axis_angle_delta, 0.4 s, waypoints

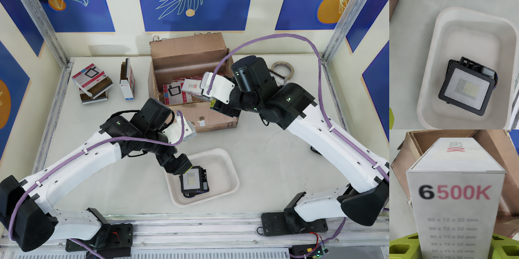R 297 -74 320, 62 46 -63, 78 -40 48, 37. L 191 39 191, 12 -54 -83, -91 -40 13, 92. Camera -175 18 942, 51 -3 -86, -7 -100 -1

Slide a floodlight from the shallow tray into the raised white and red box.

right position: 8.3 0.5 0.0; rotation: -0.98 -0.16 0.12 18.8; gripper: 2.6
left position: -0.8 -0.8 -1.4; rotation: 0.12 -0.71 -0.70 8.5; gripper: 9.3
